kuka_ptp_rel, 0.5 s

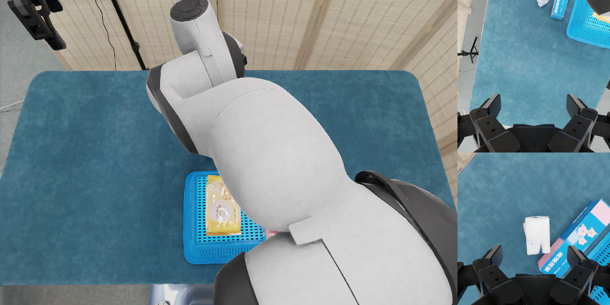R joints 41 33 -21 -94 3 126 24, 642 -7 164, 7 -13 -99, -74 -68 4, 85. L joints -2 8 4 -82 -1 90 31, 599 266 470, 0 0 -100, -96 -27 0, 85. Camera 209 -27 830, 38 0 -92, -1 -100 0

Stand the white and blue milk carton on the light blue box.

R: PTP_REL {A1 -1.02, A2 -0.17, A3 0.86, A4 0.02, A5 0.16, A6 0.09, A7 -1.28}
R: GRIP(85.0)
L: GRIP(84.8)
